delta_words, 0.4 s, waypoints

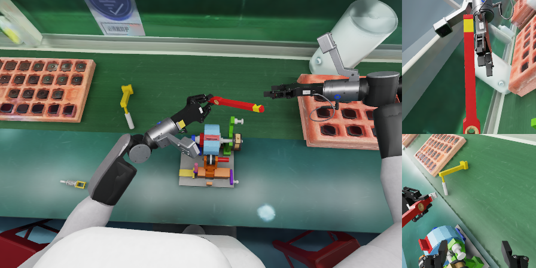R 219 570 339, -82 51 26, 55 58 60, 69. L 30 585 316, 79 2 61, 34 81 -48, 13. Camera 841, 0 94 33, 100 0 0

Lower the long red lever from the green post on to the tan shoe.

R right 0 tipaway 0 open 2 L left 39 up 1 away 17 tipnear 1 ccw 8 tipright 9 close 13
